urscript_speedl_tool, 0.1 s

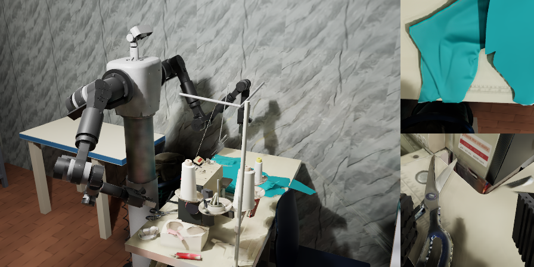R -230 882 1465, 83 49 28, 38 -14 -91, 47. L 260 728 2071, -3 100 1, -37 0 -93, 80. Camera 984, 0 34 94, 100 0 0

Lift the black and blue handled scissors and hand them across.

speedl(in_tool([-0.021, -0.123, 0.066, 0.01, 0.16, 0.38]), a=5) # right
rq_move(109) # right
speedl(in_tool([0.000, 0.000, 0.000, 0.00, 0.00, 0.00]), a=5) # left
rq_move(0) # left
